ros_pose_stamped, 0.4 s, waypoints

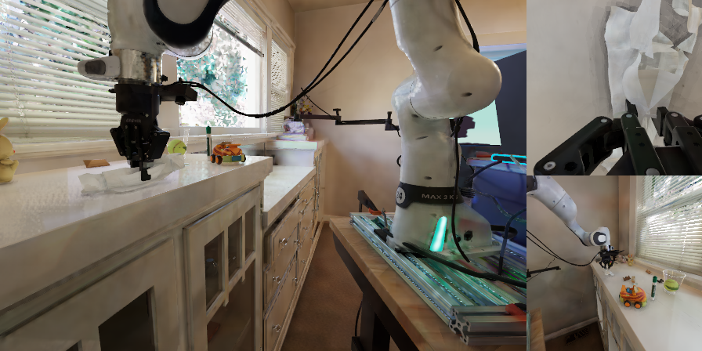R 609 61 24, 5 -2 -100, -90 44 -5, 21. Camera 377 579 113, -2 -98 -17, -100 2 0
pose: {position: {x: 0.6087, y: 0.0606, z: 0.0244}, orientation: {x: -0.529, y: 0.848, z: -0.020, w: 0.015}}
gripper: {position: 0.0208}

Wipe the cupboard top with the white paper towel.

pose: {position: {x: 0.6440, y: 0.0619, z: 0.0152}, orientation: {x: -0.525, y: 0.851, z: -0.014, w: 0.012}}
gripper: {position: 0.0004}
